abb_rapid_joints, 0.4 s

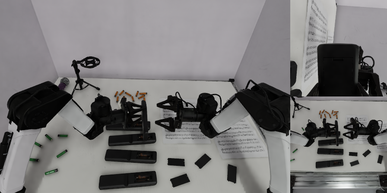R joints 29 121 51 70 -61 91, 327 -52 145, 0 100 -1, 2 1 100, 94. L joints -36 126 56 63 33 -90, 377 17 103, 36 -92 -12, 11 -8 99, 48. Camera -176 7 670, 76 0 -65, 1 -100 2
T_ROB_R: MoveAbsJ [28.7,121.2,51.5,69.7,-61.1,90.9], vmax, fine, tool0;
T_ROB_R: g_MoveTo 93.6;
T_ROB_L: MoveAbsJ [-36.0,125.9,55.9,63.3,32.6,-90.5], vmax, fine, tool0;
T_ROB_L: g_MoveTo 47.7;

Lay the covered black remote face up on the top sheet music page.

T_ROB_R: MoveAbsJ [31.9,123.4,55.3,68.8,-57.4,90.7], vmax, fine, tool0;
T_ROB_L: MoveAbsJ [-36.6,125.7,57.9,67.0,33.0,-90.6], vmax, fine, tool0;
T_ROB_L: g_MoveTo 36.5;
